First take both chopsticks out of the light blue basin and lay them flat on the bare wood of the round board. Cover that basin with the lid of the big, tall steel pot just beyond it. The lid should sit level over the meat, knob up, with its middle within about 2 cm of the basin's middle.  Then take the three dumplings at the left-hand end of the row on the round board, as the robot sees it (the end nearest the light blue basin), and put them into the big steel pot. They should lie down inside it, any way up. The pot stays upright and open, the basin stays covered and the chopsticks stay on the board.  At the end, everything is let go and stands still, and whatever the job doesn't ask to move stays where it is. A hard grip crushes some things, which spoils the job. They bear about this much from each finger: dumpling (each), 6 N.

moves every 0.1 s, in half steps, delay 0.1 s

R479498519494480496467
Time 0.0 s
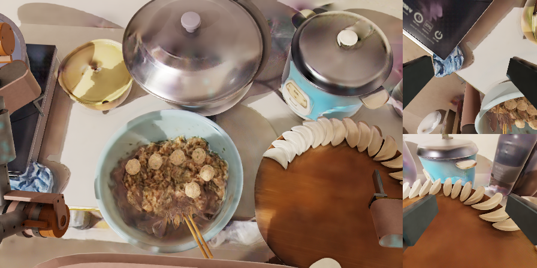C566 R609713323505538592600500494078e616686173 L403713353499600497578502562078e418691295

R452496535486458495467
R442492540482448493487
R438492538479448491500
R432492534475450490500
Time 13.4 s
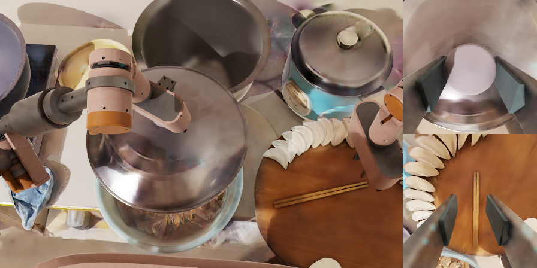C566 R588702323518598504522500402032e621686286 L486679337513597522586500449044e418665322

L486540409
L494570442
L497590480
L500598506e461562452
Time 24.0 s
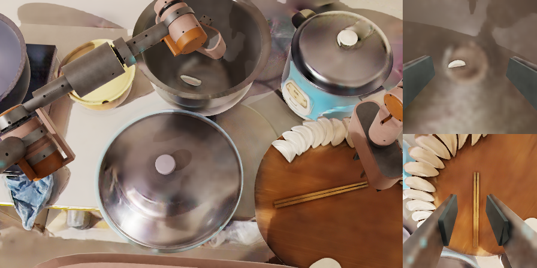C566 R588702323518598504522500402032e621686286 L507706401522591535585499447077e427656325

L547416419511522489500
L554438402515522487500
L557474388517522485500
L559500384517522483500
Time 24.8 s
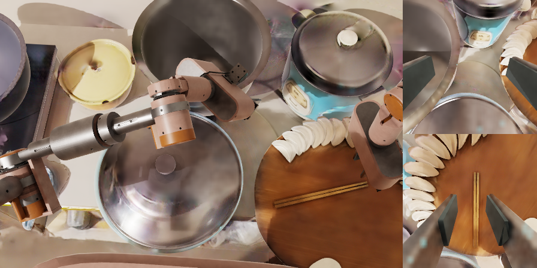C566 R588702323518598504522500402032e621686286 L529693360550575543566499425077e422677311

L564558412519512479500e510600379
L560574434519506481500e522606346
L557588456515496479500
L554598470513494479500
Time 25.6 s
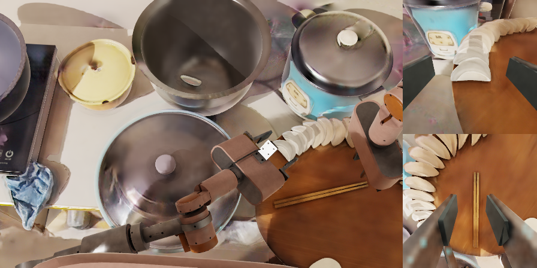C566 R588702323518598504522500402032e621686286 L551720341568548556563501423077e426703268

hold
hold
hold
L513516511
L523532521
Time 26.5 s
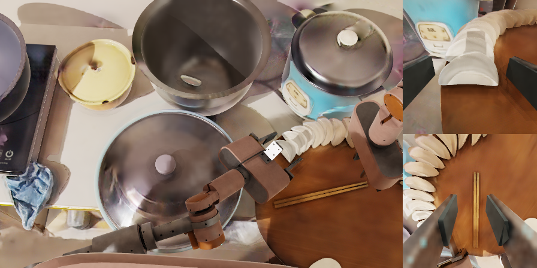C566 R588702323517598504522500402032e621686286 L555726344568547556564500423077e430703267

hold
hold
hold
hold
L502500500500500500479
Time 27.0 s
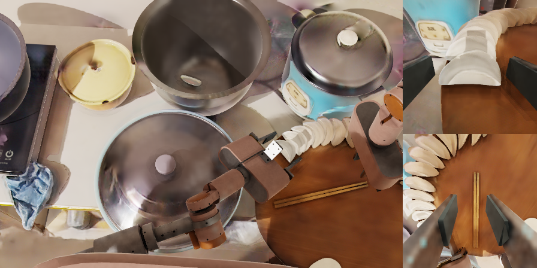C566 R588702323517598504522500402032e621686286 L555727344568547556564500423077e431703266

L500500500500500500479
L500500500500500500493
hold
hold
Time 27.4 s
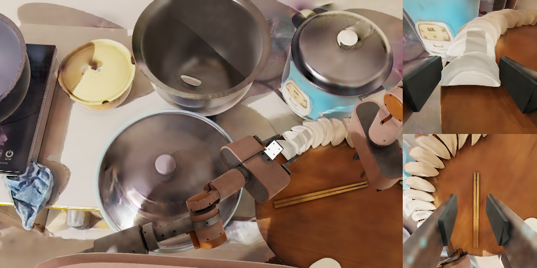C566 R588702323517598504522500402032e621686286 L556726344568547556564500423058e431703266

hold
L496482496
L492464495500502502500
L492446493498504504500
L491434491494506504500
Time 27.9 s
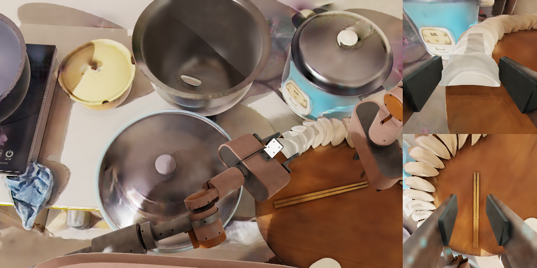C566 R588702323517598504522500402032e621686286 L554721343568548556563500422057e431702267

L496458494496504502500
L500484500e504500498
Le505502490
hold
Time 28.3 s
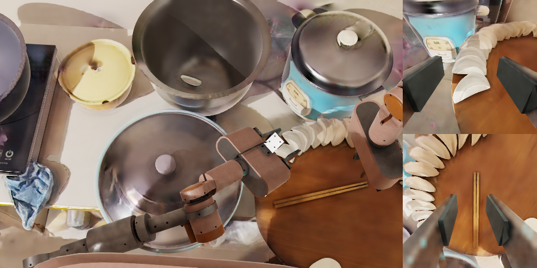C566 R588702323517598504522500402032e621686286 L553715342568550553561501421057e430701271

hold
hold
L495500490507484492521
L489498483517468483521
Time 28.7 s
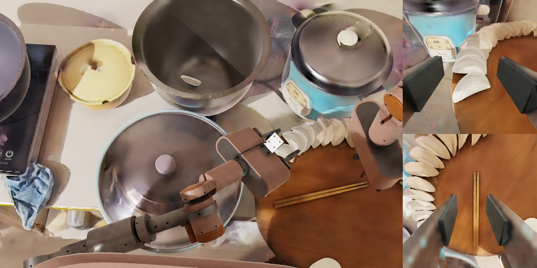C566 R588702323517598504522500402032e621686286 L553714343567549556563500423065e431702268

L490514473517468485505
L492526474515472489500
L495532486510486495500
L500538496
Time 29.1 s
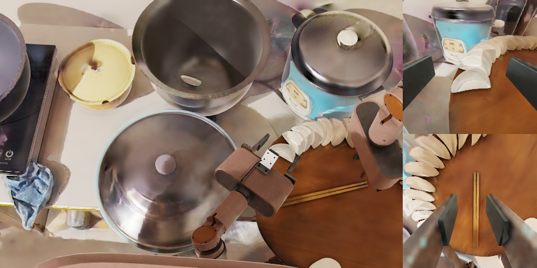C566 R588702323517598504522500402032e621686286 L551717339558535573579499438077e433705252

L500522498
L498508500
hold
hold
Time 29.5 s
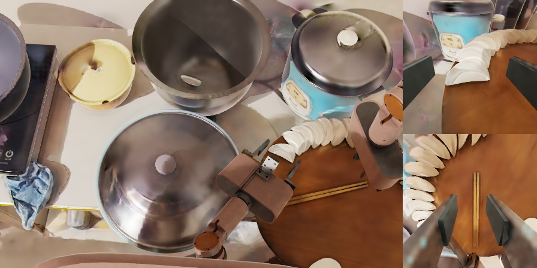C566 R588702323517598504522500402032e621686286 L551720338558534574579500438077e433705252

L509516511
L520530523
L515530521
L509520515
L507510508
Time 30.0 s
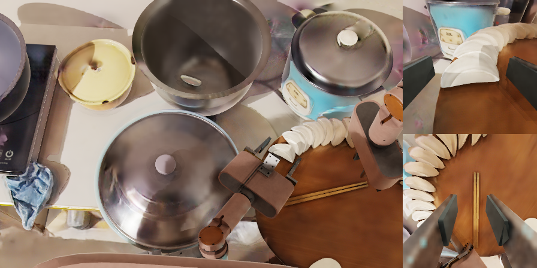C566 R588702323517598504522500402032e621686286 L553726342558535574579499439077e433704257

L502502502
hold
hold
hold
L500500500500500500479
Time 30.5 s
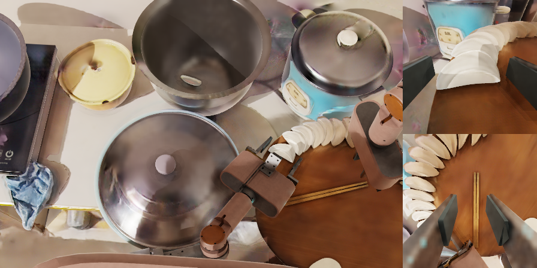C566 R588702323517598504522500402032e621686286 L554727342558535574579500438077e433703259

L500500500500500500479
L500502500500500500493
hold
hold
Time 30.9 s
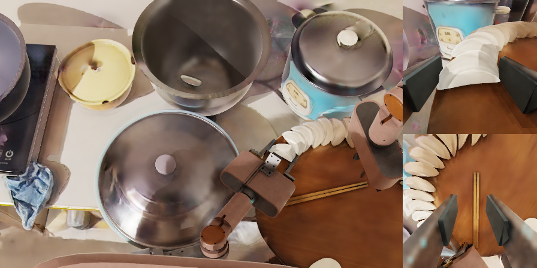C566 R588702323517598504522500402032e621686286 L554727342558535574579500439058e433703259

hold
L496482496
L493464492
L493448488496504502500
L493440486494508504500e503502482
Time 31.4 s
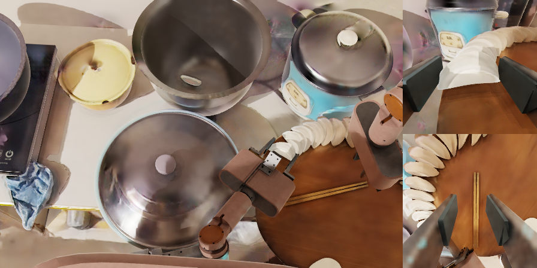C566 R588702323517598504522500402032e621686286 L553722341558535574578501438058e433704259

L497460492496504500500e507502480
L498490498
hold
hold
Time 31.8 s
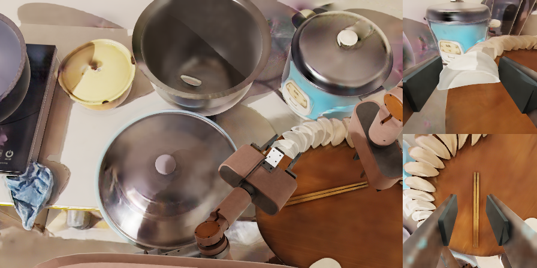C566 R588702323517598504522500402032e621686286 L553715340560537571576501436058e433704257

hold
L482474505489508509500
L465446510479514519500
L446420526471516524500
L436404538468518528500e514450631
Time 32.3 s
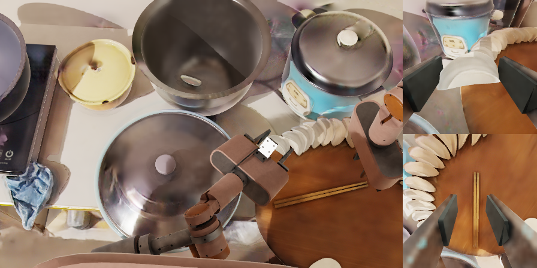C566 R588702323517598504522500402032e621686286 L547710341559552562572502430057e433701266

L430416565468508526500e512430652
L430426589473500522500
L433448607479494519500
L437464614483488515500e489416611
